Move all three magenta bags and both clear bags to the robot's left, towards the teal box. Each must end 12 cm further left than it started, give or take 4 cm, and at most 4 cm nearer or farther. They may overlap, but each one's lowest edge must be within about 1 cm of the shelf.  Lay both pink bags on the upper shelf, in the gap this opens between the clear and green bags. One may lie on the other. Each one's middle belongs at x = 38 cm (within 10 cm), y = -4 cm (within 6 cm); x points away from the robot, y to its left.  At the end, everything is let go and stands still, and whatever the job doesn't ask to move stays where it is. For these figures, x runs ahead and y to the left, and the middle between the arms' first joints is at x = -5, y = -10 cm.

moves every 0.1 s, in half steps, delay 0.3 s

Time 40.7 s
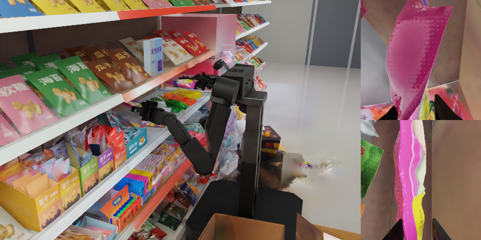C520 R515619755407489465515402489026e620662799 L452629662444498583527405516026e531678594

L502496499
L502500499
hold
hold
hold
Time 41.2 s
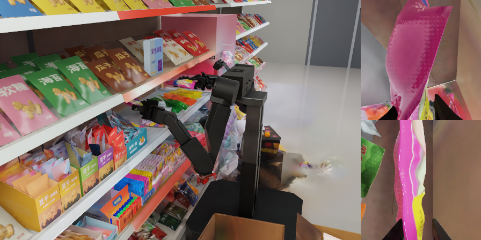C520 R515620755407490466514402490026e621662799 L453627662445496583529405515026e530679595

hold
R502498510 L512490525503492497490
R505494517 L525478551504486494490
R505492524500504500490 L542460572506490500490
R503494518 L534468553504496505490
R505494517e520474512 L531476550504490505490
R505492524500502500490e526468516 L524486555503478497490
R504498526 L538476567505490502490
R504494526 L542468567507496508490
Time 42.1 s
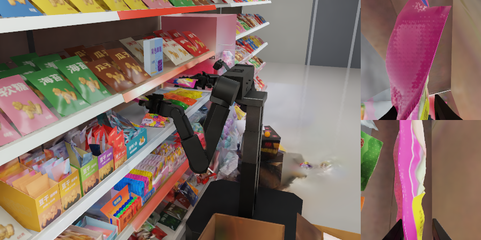C520 R516618759406488467515402491026e623661799 L457623671435495575523404513026e525682604

R506492526502504499490 L539484564506494504490
R505492524 L536486563506500504490
R503494512 L546484550508496503490
R501498504 L546484535509484501490
Re508482510 L563482544514502503490
